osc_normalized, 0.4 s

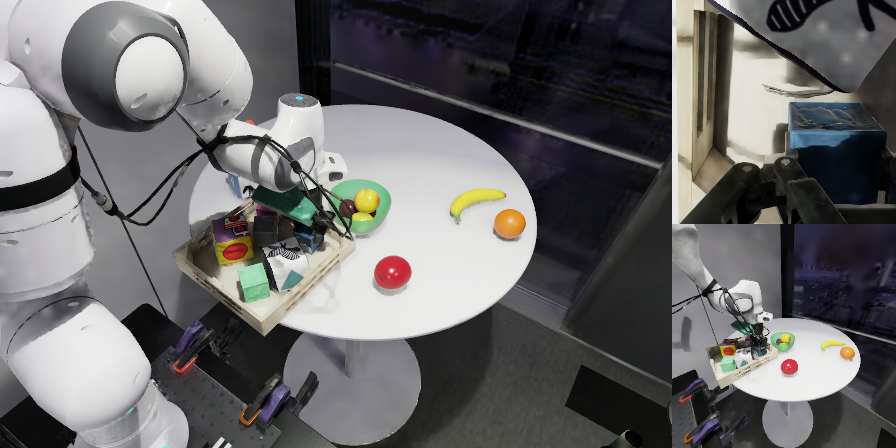R 501 43 44, 0 0 -100, -7 100 0, 45. Camera -33 -419 773, 58 41 -70, 58 -81 0

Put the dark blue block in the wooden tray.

[0.014, 0.055, 0.319, -0.001, -0.005, -0.027, -0.57]
